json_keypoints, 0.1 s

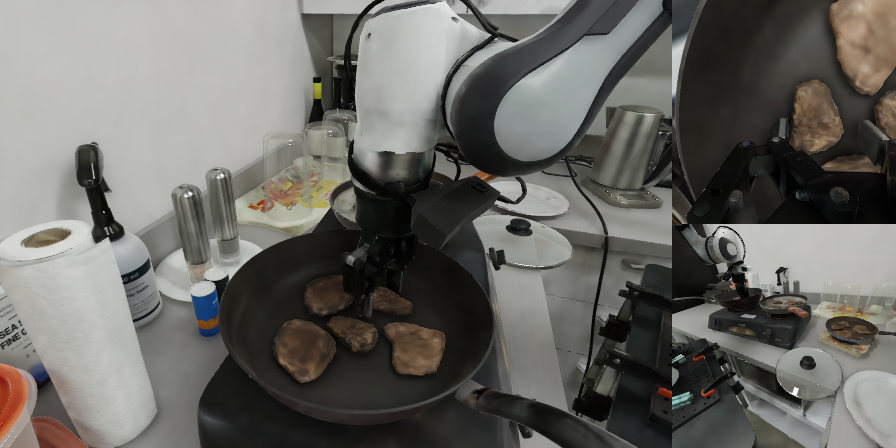R 470 301 149, -1 1 -100, 2 100 1, 64. Camera 257 649 481, 56 -68 -48, -77 -64 1
{"arm": {"points": [470.4, 299.8, 269.1, 468.9, 258.7, 148.8, 470.7, 342.8, 149.5]}}

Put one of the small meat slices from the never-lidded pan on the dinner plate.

{"arm": {"points": [466.7, 296.6, 267.9, 465.5, 254.0, 148.0, 469.0, 338.6, 147.8]}}
